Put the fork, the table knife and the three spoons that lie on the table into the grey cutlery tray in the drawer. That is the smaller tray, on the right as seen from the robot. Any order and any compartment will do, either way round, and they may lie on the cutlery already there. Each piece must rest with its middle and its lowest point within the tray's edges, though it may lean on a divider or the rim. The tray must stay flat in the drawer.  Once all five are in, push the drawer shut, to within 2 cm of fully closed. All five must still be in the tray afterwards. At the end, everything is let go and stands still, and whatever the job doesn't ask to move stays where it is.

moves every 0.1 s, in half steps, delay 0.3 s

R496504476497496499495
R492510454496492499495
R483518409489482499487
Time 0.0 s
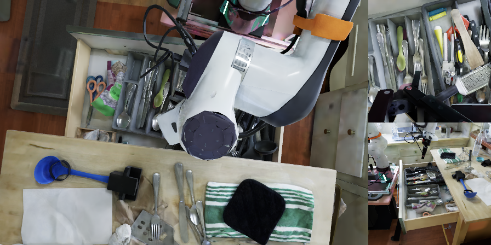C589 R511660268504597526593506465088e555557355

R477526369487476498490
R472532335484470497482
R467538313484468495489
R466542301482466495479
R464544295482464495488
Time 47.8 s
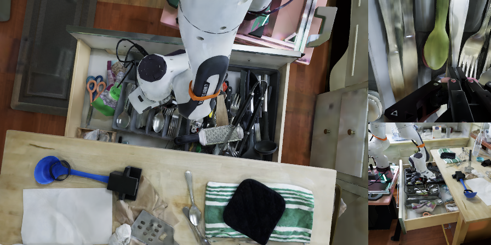C589 R479726270497599484598500480006e529570321

R493506504498500501513
R492506507498500501512
R494506506
R495506504
R498504501
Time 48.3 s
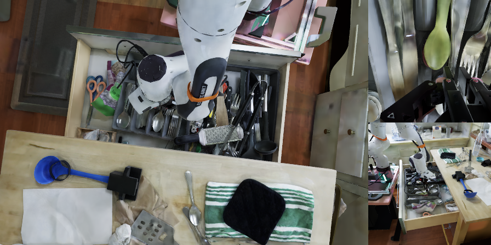C589 R478726270497598483598500480019e528571320

hold
hold
hold
hold
hold
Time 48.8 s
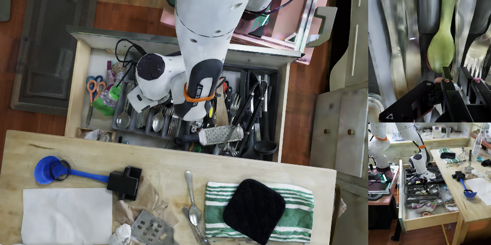C589 R478727270497598483598500480019e528571320

R501476502
R501454502
R502410499
R512372498
R529334493
R548310493
R562304491500504494500
R568306491500504494500
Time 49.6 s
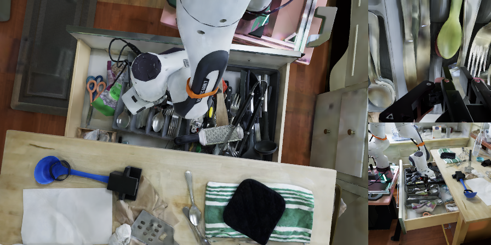C589 R473716267494598483598503481019e534567327

R573328466503502495500
R576352442505500496500
R576394404511490496500
R572432376516482499500
R564472358521478500500
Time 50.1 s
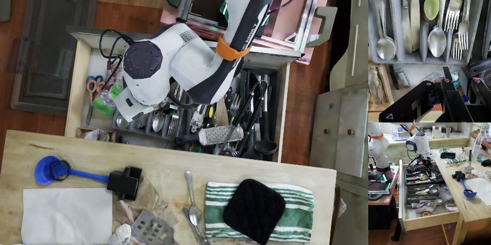C589 R480685260496598481598501482019e546558345

R552500347523476501500
R544520341525478500500
R535528335525478500500
R533528334526480502500
R531524335524480503500
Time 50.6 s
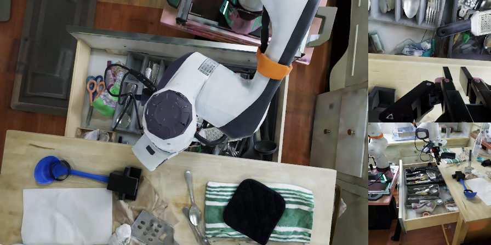C589 R495671235499599484600500496019e548559341

R524518354522484503500
R519514370520486504500
R507510405516490505500
R498506434515494508500
R491502465513498508500
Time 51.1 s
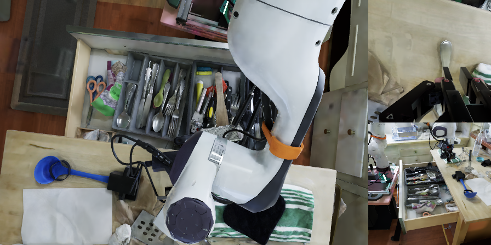C589 R505675206503600493599498512019e543568317

R488498489511502507500
R488494502509504508500
R488492510509504508500
R490492514509504508500
R490494514509504508500
